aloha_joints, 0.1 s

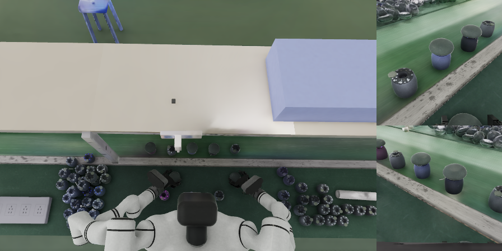R joints -27 105 -103 -91 -102 -40 104, 263 -227 35, 58 42 -70, 58 -82 -1, 65. L joints -1 -90 155 99 23 -19 -61, 260 98 38, 53 -48 -71, -67 -74 0, 64. Camera 34 37 1360, 36 -1 -93, 1 -100 1
[-0.009, -1.563, 2.703, 1.731, 0.402, -0.326, -1.057, 0.98, -0.464, 1.828, -1.798, -1.589, -1.777, -0.699, 1.817, 0.99]

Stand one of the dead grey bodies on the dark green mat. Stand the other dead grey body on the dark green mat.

[-0.044, -1.510, 2.684, 1.828, 0.334, -0.428, -1.078, 1.00, -0.434, 1.824, -1.768, -1.660, -1.908, -0.696, 2.026, 1.00]
